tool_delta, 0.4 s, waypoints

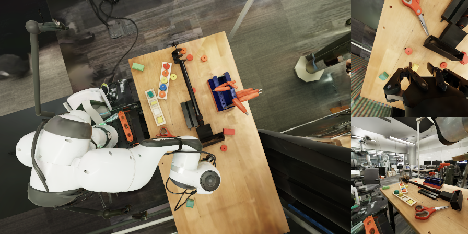R 116 959 -181, 1 100 -3, 71 2 70, 51. Camera 1072, 0 100 6, 100 1 0

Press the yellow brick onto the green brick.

R418493557499504542501
